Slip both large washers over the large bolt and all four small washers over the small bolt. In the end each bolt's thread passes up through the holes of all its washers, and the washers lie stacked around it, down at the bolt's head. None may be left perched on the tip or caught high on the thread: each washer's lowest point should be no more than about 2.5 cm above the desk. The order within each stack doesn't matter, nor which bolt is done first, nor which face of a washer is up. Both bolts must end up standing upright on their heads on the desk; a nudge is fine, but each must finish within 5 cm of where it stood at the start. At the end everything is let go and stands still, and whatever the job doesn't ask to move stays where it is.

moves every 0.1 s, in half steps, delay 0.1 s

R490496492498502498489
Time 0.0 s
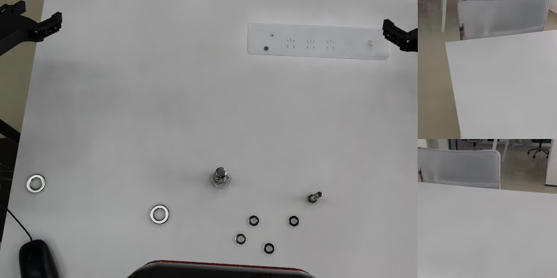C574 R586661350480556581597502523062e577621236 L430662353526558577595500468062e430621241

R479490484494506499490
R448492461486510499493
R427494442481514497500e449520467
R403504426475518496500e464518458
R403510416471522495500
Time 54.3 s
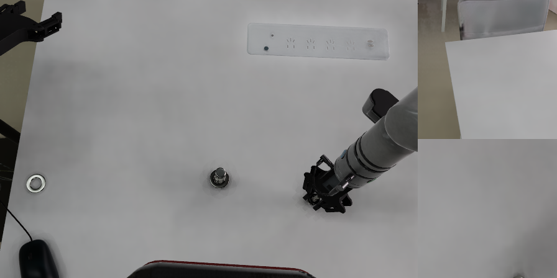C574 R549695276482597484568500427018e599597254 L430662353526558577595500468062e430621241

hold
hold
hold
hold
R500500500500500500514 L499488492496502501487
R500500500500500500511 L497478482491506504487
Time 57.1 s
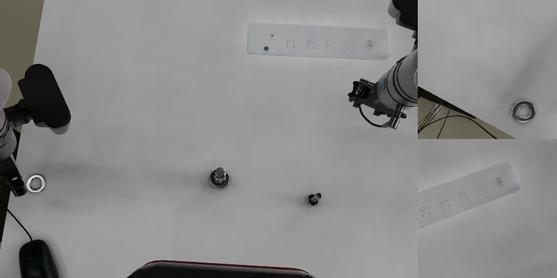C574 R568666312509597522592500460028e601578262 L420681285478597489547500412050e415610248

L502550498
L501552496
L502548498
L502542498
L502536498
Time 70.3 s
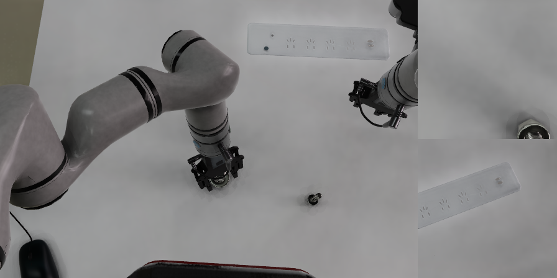C574 R568665312510597522592500460028e601578262 L509693286511597479588500547045e459596273

L497408505
L470404528
L447410546
L439436554
L446456548
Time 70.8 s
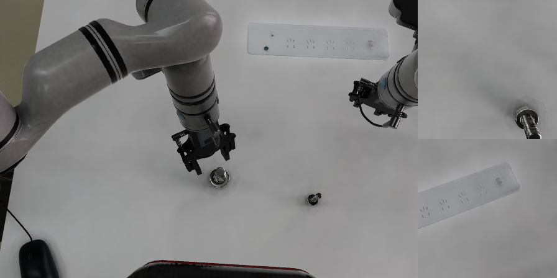C574 R568665312510597522592500460028e601578262 L501671292512597478589500546045e451588278

L461478531
L475488521
L489496508
L496498503
hold
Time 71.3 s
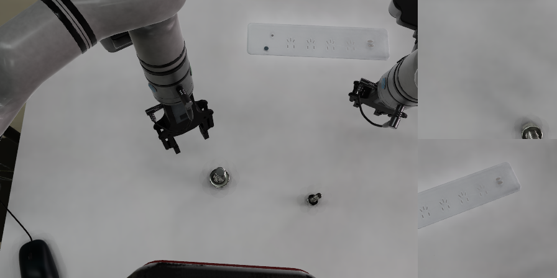C574 R568665312510597522592500460028e601578262 L495668297512597479588500547045e447585279

hold
hold
hold
hold
hold
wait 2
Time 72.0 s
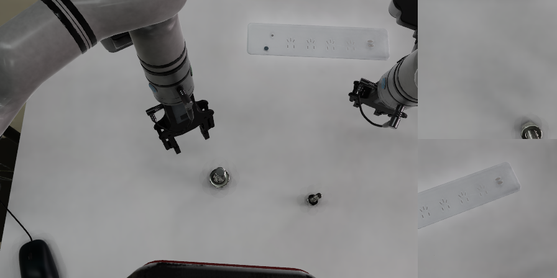C574 R568665312510597522592500460028e601578262 L495668297512597479588500547045e447585279

hold
hold
hold
hold
hold
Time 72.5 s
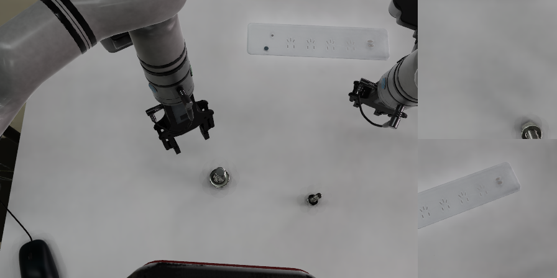C574 R568665312510597522592500460028e601578262 L495668297512597479588500547045e447585279

done
